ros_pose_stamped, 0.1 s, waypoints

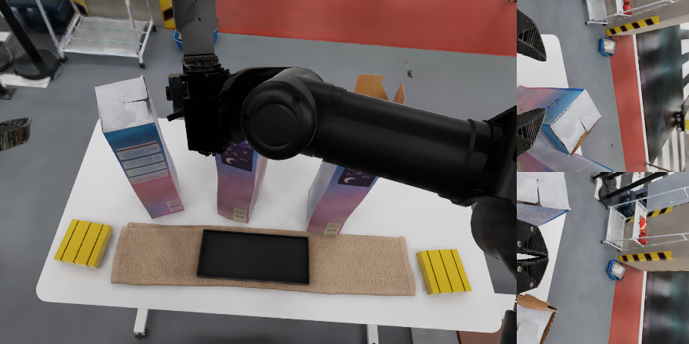R 606 92 477, 77 20 -61, 21 -98 -6, 0. L 495 351 502, 78 -27 -57, -32 -95 1, 59. Camera 156 2 937, 50 -5 -86, -1 -100 5
right_pose: {position: {x: 0.6061, y: 0.0915, z: 0.4769}, orientation: {x: -0.893, y: -0.080, z: -0.436, w: 0.074}}
right_gripper: {position: 0.0000}
left_pose: {position: {x: 0.4955, y: 0.3512, z: 0.5017}, orientation: {x: 0.875, y: -0.143, z: 0.457, w: 0.078}}
left_gripper: {position: 0.0586}

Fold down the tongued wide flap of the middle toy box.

right_pose: {position: {x: 0.6394, y: 0.1034, z: 0.4593}, orientation: {x: -0.896, y: -0.068, z: -0.434, w: 0.071}}
right_gripper: {position: 0.0001}
left_pose: {position: {x: 0.4955, y: 0.3503, z: 0.5018}, orientation: {x: 0.876, y: -0.142, z: 0.455, w: 0.078}}
left_gripper: {position: 0.0605}
